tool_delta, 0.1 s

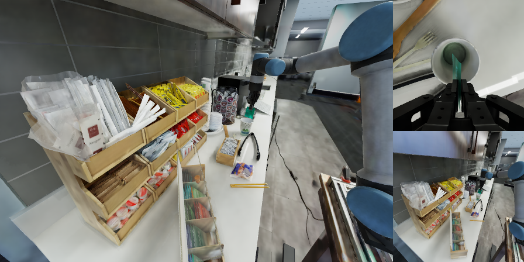R 359 298 896, 4 100 4, 74 -5 67, 4. Camera 504, 1 47 88, 100 -2 0

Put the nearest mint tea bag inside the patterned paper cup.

R502507501500500503497
